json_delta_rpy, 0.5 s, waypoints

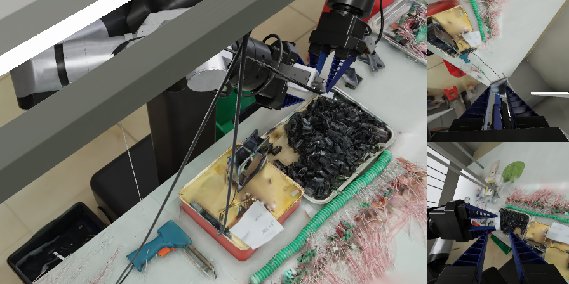R 348 -35 449, 33 71 -62, 33 -70 -63, 47. L 361 1 431, 33 -71 -63, 89 0 46, 35. Camera 717 -630 1227, -42 40 -82, 69 72 0

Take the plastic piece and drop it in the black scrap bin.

{"right": {"position": {"x": 1.0, "y": -1.7, "z": 1.0}, "rotation": {"roll": -0.2, "pitch": -0.1, "yaw": -0.1}, "grip": 0.47}, "left": {"position": {"x": -4.6, "y": -10.2, "z": 8.8}, "rotation": {"roll": 0.1, "pitch": -0.1, "yaw": 0.0}, "grip": 0.00}}
